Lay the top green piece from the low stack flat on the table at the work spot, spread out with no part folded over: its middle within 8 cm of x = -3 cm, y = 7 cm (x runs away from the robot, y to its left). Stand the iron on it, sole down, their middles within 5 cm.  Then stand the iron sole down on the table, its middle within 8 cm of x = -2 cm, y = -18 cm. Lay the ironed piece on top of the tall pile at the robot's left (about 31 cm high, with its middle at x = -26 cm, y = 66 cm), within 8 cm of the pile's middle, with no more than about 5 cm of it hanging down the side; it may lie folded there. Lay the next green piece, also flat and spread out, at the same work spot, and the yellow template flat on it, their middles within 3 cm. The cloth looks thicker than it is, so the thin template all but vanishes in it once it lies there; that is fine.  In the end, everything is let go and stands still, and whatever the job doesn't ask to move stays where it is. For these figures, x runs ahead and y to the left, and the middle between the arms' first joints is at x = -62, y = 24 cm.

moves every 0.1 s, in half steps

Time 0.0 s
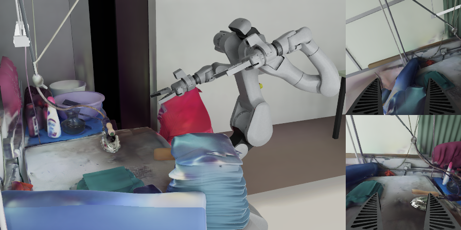C520 R473665752413535465463503593119e632627791 L545598622413534464474531592119e676616679

R499504497e498504499
R492514493494502498500e492514497
R485526484489504496500e482532496
R476540472486504493500e471546492
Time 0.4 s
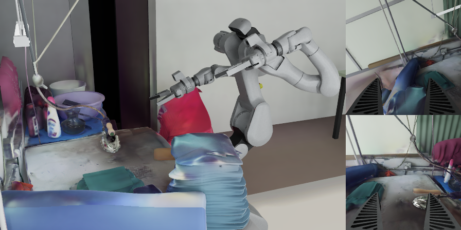C520 R472669750413535464465509593119e629631790 L545598622413534464474531592119e676616679

R468554459482504491500e460560487
R460562441478504490500e448570485
R456568422477502487500e435578480
R451570401478500485500e422582476
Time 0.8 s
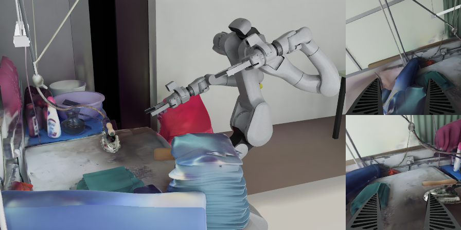C520 R465683736416537461469526591119e618644787 L545598622413534464474531592119e676616679

R447570383478496484500e408584473
R447566366481492482500e394582470
R447560353485488482500e383576466
R451552344489484483500e373568462
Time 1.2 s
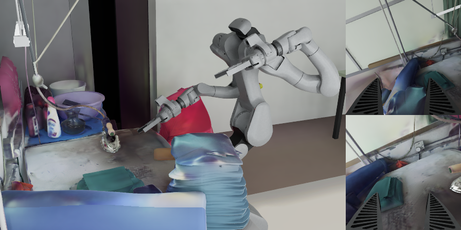C520 R457696712423542452469541586119e601658782 L545598622413534464474531592119e676616679

R451544342495482485500e366556459
R454536347501480485500e358544457
R456528358507480488500e353530455
R457520373514478490500e354516457
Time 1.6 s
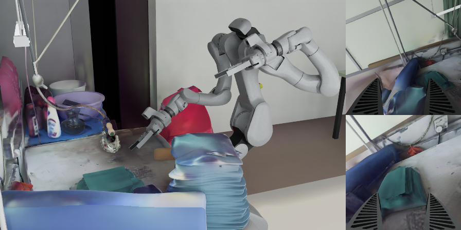C520 R450707678438552441462546581119e571667772 L545598622413534464474531592119e676616679

R454516394517480494500e354502457
R447508417520482497500e359490459
R445504441524484498500e365478461
R439496463527486501500e374468465
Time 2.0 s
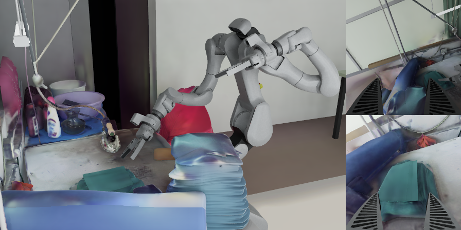C520 R443710662448563443454535581119e545665765 L545598622413534464474531592119e676616679

R435492479526488503500e386462467
R434486493525492503500e400458472
R438482505524496504500e413458477
R442478513521496506500e428460482
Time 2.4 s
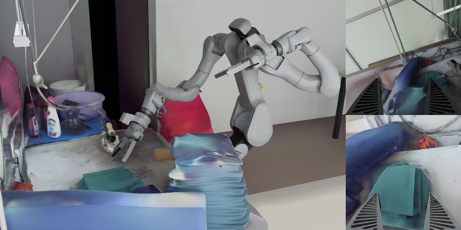C520 R433710660450571450449522583119e528659760 L545598622413534464474531592119e676616679

R450480516518498504500e443466486
R461484513512500502500e459472489
R476488508508500503500e477484494
R489494507e490494498
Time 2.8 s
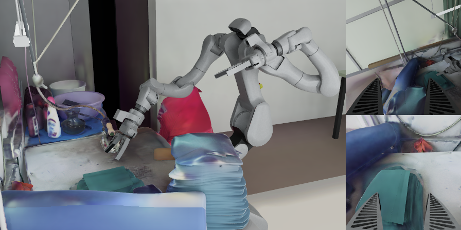C520 R426706662449574456448514584119e519654758 L545598622413534464474531592119e676616679

hold
hold
hold
hold
R495522496500500500460
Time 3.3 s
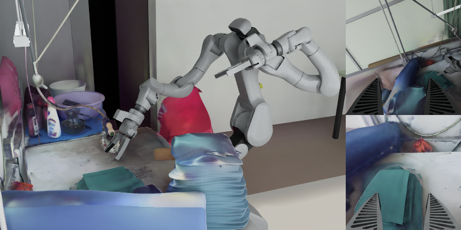C520 R426707662449574457448513584109e519653758 L545598622413534464474531592119e676616679

R490542492500500500460
R485550495500500500460
R483544494500500500460
R486526497500502500465
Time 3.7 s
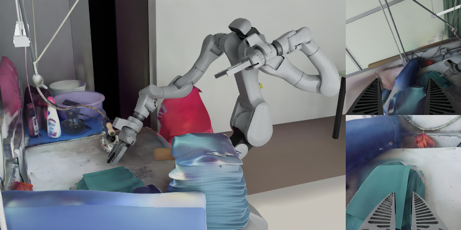C520 R424716661450575457448513584035e519653757 L545598622413534464474531592119e676616679

R489520496500502500490
R492522493
R491522495
R491516495
